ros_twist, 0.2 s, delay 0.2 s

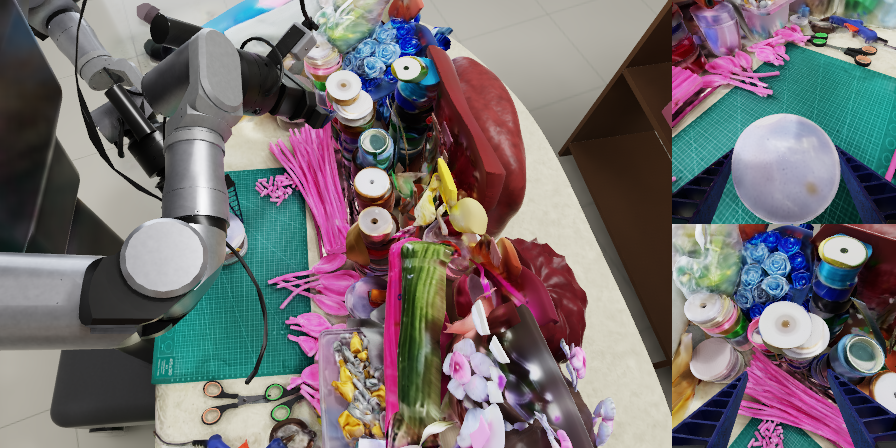R 432 189 243, 57 47 -68, 65 -76 1, 81. L 221 28 62, 50 -71 -50, -82 -57 0, 97. Camera 435 -368 886, 2 44 -90, 100 -7 -2

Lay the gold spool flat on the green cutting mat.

right_twist: {linear: {x: 0.007, y: 0.012, z: 0.013}, angular: {x: 0.02, y: 0.00, z: 0.00}}
right_gripper: {position: 0.084}
left_twist: {linear: {x: 0.003, y: -0.005, z: -0.027}, angular: {x: 0.00, y: 0.00, z: 0.00}}
left_gripper: {position: 0.057}
